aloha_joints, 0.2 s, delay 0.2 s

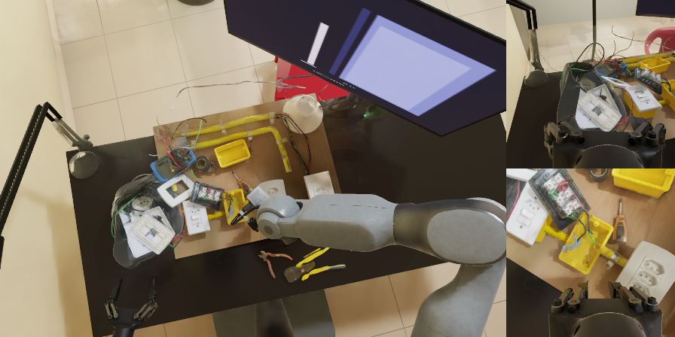R joints 49 65 -106 106 154 -29 31, 394 -37 94, 2 16 -99, 48 -87 -14, 34. L joints 116 -69 -72 -136 -24 32 31, 306 329 174, 80 -23 -56, -28 -96 0, 89. Camera 414 -28 1111, 13 -4 -99, -25 -97 0
[2.016, -1.199, -1.252, -2.368, -0.423, 0.561, 0.549, 1.00, 0.854, 1.135, -1.846, 1.858, 2.679, -0.509, 0.536, 0.38]

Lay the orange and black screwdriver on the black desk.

[2.016, -1.199, -1.252, -2.368, -0.423, 0.561, 0.549, 1.00, 0.748, 1.204, -1.819, 1.465, 2.756, -0.670, 0.437, 0.37]
